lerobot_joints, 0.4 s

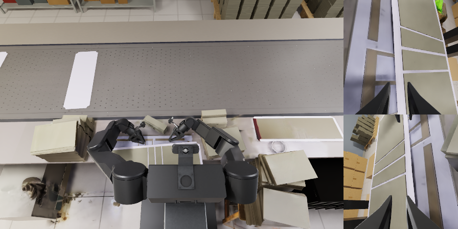R joints -41 8 65 -43 -97 54 74, 359 58 43, -54 72 -44, 65 1 -76, 18. L joints 42 -35 -67 40 92 -88 -69, 352 234 30, -42 -68 -61, -83 0 57, 22. Camera -159 43 1249, 50 0 -86, 0 -100 -1
{"right_j1.pos": -40.8, "right_j2.pos": 8.0, "right_j3.pos": 64.8, "right_j4.pos": -43.4, "right_j5.pos": -97.0, "right_j6.pos": 53.9, "right_j7.pos": 74.5, "right_grip.pos": 18, "left_j1.pos": 41.7, "left_j2.pos": -35.5, "left_j3.pos": -66.8, "left_j4.pos": 40.1, "left_j5.pos": 92.5, "left_j6.pos": -88.1, "left_j7.pos": -68.5, "left_grip.pos": 22}

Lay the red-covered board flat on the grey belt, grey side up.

{"right_j1.pos": -44.7, "right_j2.pos": 10.2, "right_j3.pos": 68.2, "right_j4.pos": -48.3, "right_j5.pos": -87.7, "right_j6.pos": 53.2, "right_j7.pos": 64.2, "right_grip.pos": 32, "left_j1.pos": 34.7, "left_j2.pos": -34.4, "left_j3.pos": -40.0, "left_j4.pos": 47.5, "left_j5.pos": 74.6, "left_j6.pos": -89.2, "left_j7.pos": -68.4, "left_grip.pos": 33}
